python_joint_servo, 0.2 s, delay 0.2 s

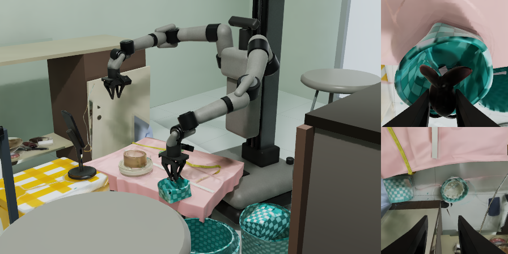R joints -73 54 -59 -82 -4 8 -85, 514 -287 279, 0 0 -100, 98 18 0, 32. L joints -53 31 -46 -55 -51 -57 -62, 518 236 87, 1 1 -100, -37 93 0, 26. Camera 1285 1516 832, -52 -78 -34, -83 55 0
right.servo_j([-1.283, 0.947, -1.036, -1.431, -0.074, 0.132, -1.490])
right.gripper.move(0.032)
left.servo_j([-0.929, 0.537, -0.795, -0.955, -0.898, -0.996, -1.074])
left.gripper.move(0.026)

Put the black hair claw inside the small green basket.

right.gripper.move(0.033)
left.servo_j([-0.848, 0.423, -0.657, -0.822, -1.146, -1.049, -0.974])
left.gripper.move(0.019)
